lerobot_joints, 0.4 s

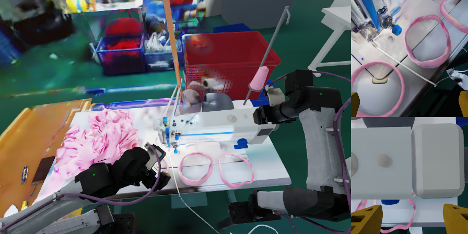R joints -13 77 98 -84 -6 -12, 272 -357 399, 46 0 -89, 0 -100 0, 55. L joints -60 55 53 -45 -6 -12, 152 77 303, 42 -53 -73, -74 -67 6, 92. Camera -91 11 907, 62 -3 -78, -8 -100 -3
{"right_j1.pos": -13.0, "right_j2.pos": 77.4, "right_j3.pos": 97.8, "right_j4.pos": -84.0, "right_j5.pos": -5.8, "right_j6.pos": -11.9, "right_grip.pos": 59, "left_j1.pos": -60.4, "left_j2.pos": 55.1, "left_j3.pos": 52.6, "left_j4.pos": -45.0, "left_j5.pos": -6.2, "left_j6.pos": -11.9, "left_grip.pos": 99}

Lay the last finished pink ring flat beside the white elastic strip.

{"right_j1.pos": -13.0, "right_j2.pos": 77.4, "right_j3.pos": 97.8, "right_j4.pos": -84.0, "right_j5.pos": -5.8, "right_j6.pos": -11.9, "right_grip.pos": 60, "left_j1.pos": -60.1, "left_j2.pos": 53.2, "left_j3.pos": 50.8, "left_j4.pos": -47.5, "left_j5.pos": -9.6, "left_j6.pos": -11.5, "left_grip.pos": 100}
